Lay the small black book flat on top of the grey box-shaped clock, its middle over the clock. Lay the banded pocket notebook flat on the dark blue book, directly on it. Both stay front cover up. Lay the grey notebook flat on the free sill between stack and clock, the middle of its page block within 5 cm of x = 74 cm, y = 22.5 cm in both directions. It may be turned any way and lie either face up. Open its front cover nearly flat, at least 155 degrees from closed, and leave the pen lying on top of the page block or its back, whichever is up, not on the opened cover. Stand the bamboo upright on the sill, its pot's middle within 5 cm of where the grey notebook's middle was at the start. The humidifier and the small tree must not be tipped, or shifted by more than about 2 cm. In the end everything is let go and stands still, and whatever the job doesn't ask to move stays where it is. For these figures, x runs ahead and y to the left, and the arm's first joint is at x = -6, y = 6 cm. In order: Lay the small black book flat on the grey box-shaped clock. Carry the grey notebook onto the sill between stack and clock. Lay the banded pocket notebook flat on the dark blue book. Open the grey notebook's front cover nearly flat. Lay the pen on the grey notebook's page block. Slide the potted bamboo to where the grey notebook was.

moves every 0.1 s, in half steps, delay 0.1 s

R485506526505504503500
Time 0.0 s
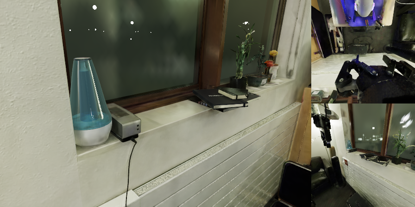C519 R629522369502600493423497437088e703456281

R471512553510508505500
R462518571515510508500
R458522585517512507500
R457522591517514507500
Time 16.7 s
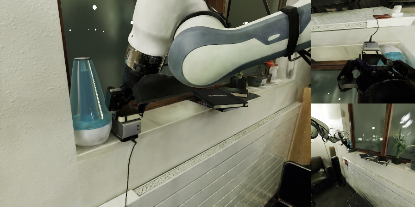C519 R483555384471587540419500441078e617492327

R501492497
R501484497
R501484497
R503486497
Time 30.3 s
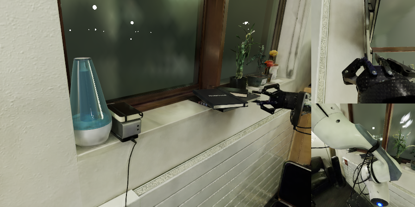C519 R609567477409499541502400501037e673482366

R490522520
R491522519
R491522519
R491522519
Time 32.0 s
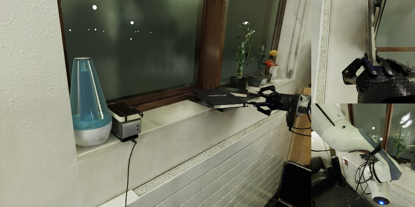C519 R608570480409500541500400500037e671485368

R503496495
R503496495
R503496495
R503498495
R501498496
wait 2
R500500500500500500463
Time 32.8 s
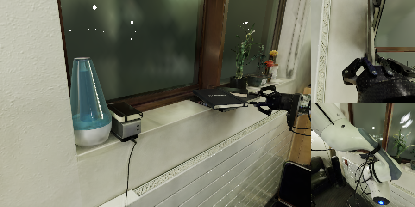C519 R608569479409500541500400500037e671484368

R500500500500498500463
R500500500500498500466
R500500500500498500476
R500500500500498500485
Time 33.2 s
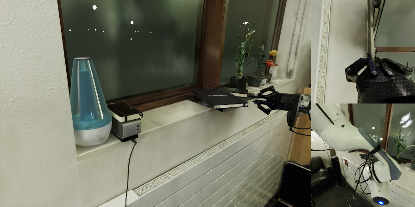C519 R608569479409500541500400500012e671484367

R500500500500498500488
R500500500500498500488
R500500500500498500488
hold
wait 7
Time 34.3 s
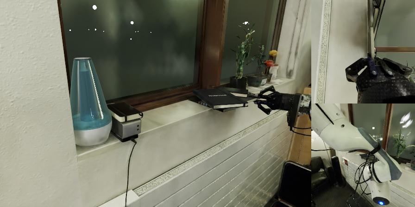C519 R608569479409500541500400500012e672484367

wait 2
R501500504500502500490
R506500505500504500490
R508500506
R513500507500508500490
R519500500500508500490
R525500494500508500490
R533500479500508500490
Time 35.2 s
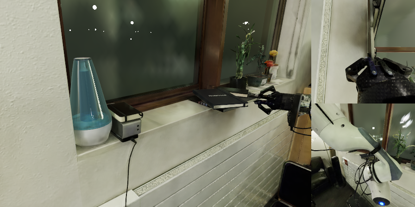C519 R609569479409500541500400500012e672484367

R540500462500508500490
R548500445500508500490
R552500433500506500490
R557500421
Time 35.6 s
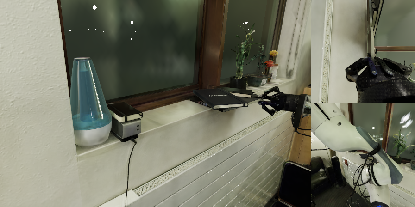C519 R614570475409500542501400500012e674482366

R558498412
R560496404
R560494399
R544492419
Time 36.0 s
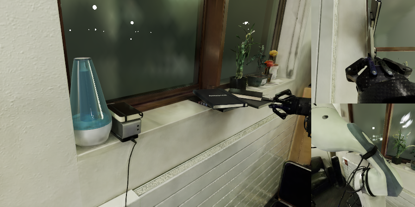C519 R622570465409499542501400501012e677477362

R542490422
R538488427
R537488430
R529488445
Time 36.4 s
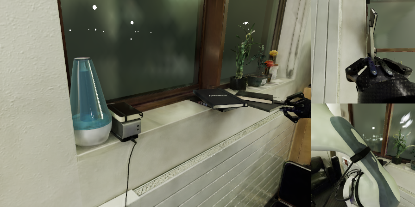C519 R627571457409500542501400501012e679474359

R527486452
R522486457
R521484460
R520484462
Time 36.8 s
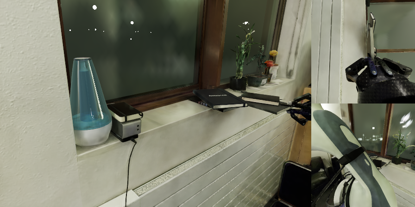C519 R630571452409500542500400502012e680471357

R519482467
R516476472504504501490
R515472474507504502490
R515468474507504502490
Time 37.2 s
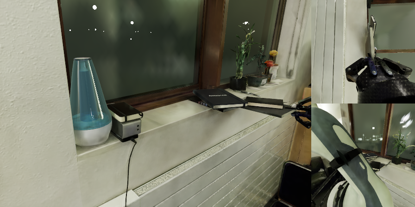C519 R633572448409502542499400503012e681470355

R512468477507504502490
R509468482507504502490
R507468487507504502490
R505470490507504502490
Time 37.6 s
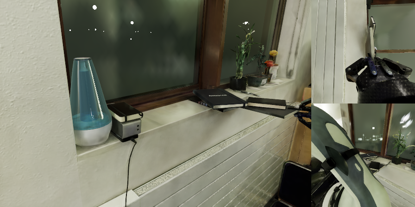C519 R634572446409502542499400503012e682469354

R504470492507504502490
R504472492507504502490
R505474494505504503490
R503480497
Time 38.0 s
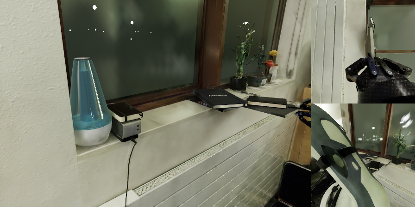C519 R634570445410501543499400501012e682468353

R503488501
R501496504
R500502506
R500504506
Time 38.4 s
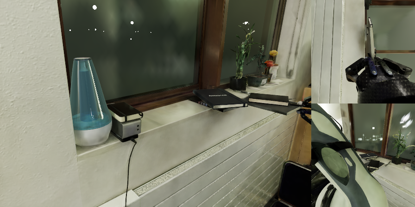C519 R634568444410500543500400500012e682467351

R500506506
R499506504
R497506503
R497506503
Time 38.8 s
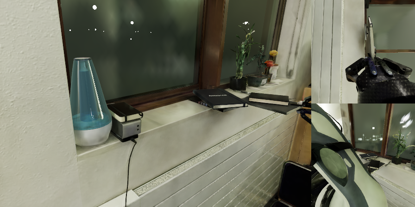C519 R634567445410500544500400500012e682465349

R497506503
R499460498
R503412495
R505366490
R509336482
R487350464494498495490
R464378446494496494490
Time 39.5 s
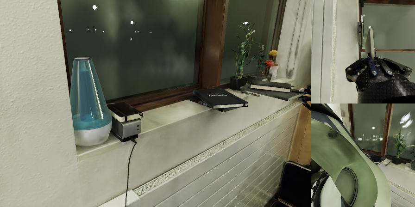C519 R635549446411496545502400497012e683460340

R437426434494496494490
R419466429492496494490
R414492435492498496490
R437498455493500498490
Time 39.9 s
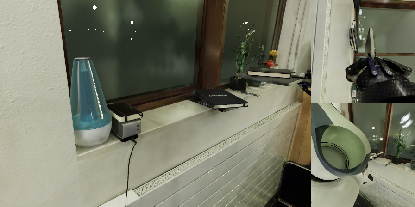C519 R624540438409498542501400498012e682455327

R441498460
R440494464
R430492459
R443490466
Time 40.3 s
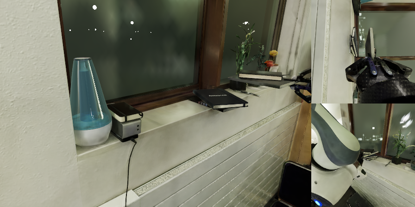C519 R613541432409498542502400500012e680454324

R440490462
R437488461501500496490
R430488457
R443490466
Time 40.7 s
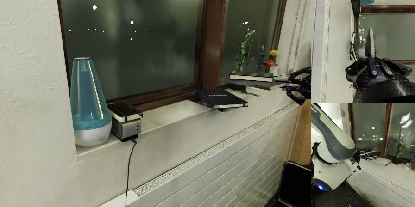C519 R603541427409498541502400500012e679453321

R440490464
R436490464
R427492460
R442492468
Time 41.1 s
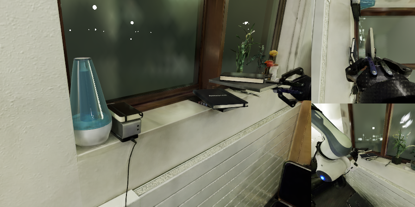C519 R592541421409498541502400500012e677453319

R437492467
R436494470501500496490
R425494469
R440494477
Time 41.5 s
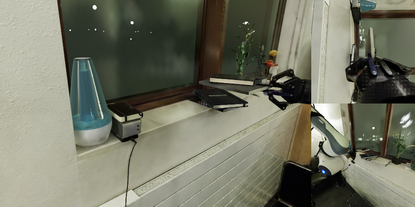C519 R583541417409499541502400501012e675453318

R431496480
R424500486
R412504486
R426506492
